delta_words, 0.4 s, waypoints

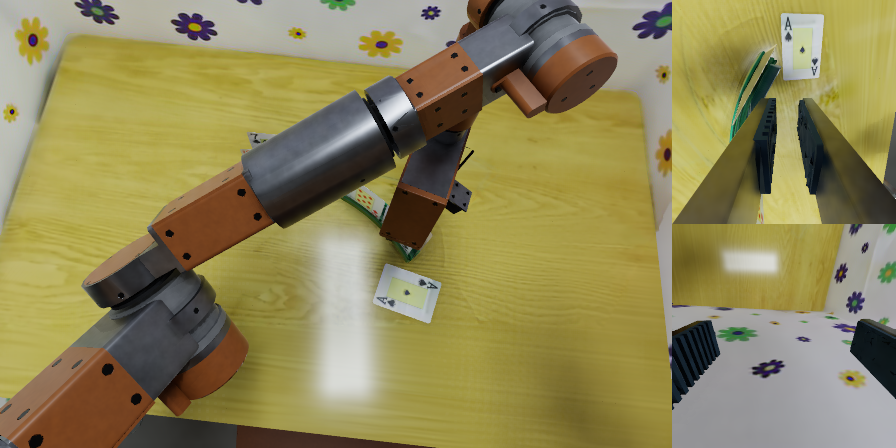R 429 235 102, -2 96 29, -2 -29 96, 88. L 90 525 170, -8 97 -21, -37 -23 -90, 13. Camera 664, 1 96 29, 100 -1 0

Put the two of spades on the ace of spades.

R tipaway 0 L right 4 down 5 away 4 tipaway 8 cw 25 tipright 5 close 1
